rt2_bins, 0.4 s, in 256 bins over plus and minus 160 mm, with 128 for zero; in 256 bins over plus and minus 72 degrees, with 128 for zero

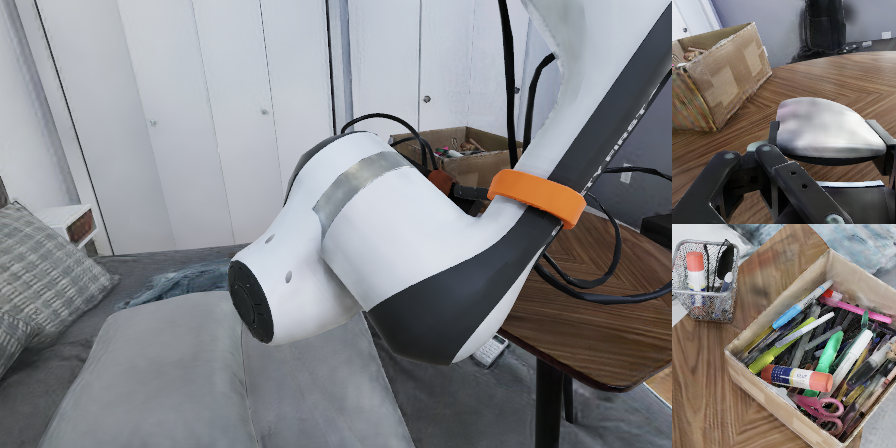R 453 171 72, 43 -88 -17, -89 -38 -27, 64. Camera 32 484 313, 87 -27 -41, -31 -95 -5

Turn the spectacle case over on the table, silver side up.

0 129 127 110 112 129 129 187
